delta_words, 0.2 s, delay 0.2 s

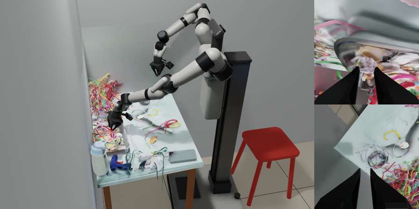R 6 1065 1908, 0 100 0, -53 0 -85, 21. L -276 1246 1568, -35 94 -7, 42 8 -90, 29. Camera 1280, 0 56 83, 100 0 0

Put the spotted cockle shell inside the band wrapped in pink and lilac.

R open 1 L right 4 up 22 away 3 tipaway 0 close 4
